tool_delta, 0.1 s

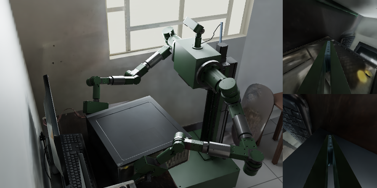R -271 1155 1339, -1 74 -67, 72 47 51, 0. L -36 1115 925, -69 72 -1, -67 -65 -37, 0. Camera 1201, 0 56 83, 100 0 0

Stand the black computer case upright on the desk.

R503501501500500500500 L502496503501500500500
